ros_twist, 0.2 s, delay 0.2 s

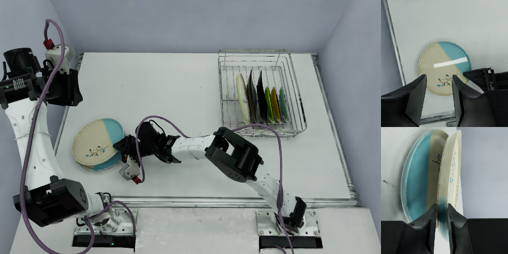R 245 294 64, -9 91 -39, 17 40 90, 13. L 307 378 308, 69 -13 -72, -18 -98 0, 36. Camera -164 16 962, 49 1 -87, 1 -100 0

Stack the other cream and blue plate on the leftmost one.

right_twist: {linear: {x: -0.006, y: -0.001, z: -0.025}, angular: {x: 0.00, y: -0.01, z: -0.02}}
right_gripper: {position: 0.000}
left_twist: {linear: {x: 0.000, y: 0.000, z: 0.000}, angular: {x: 0.00, y: 0.00, z: 0.00}}
left_gripper: {position: 0.036}
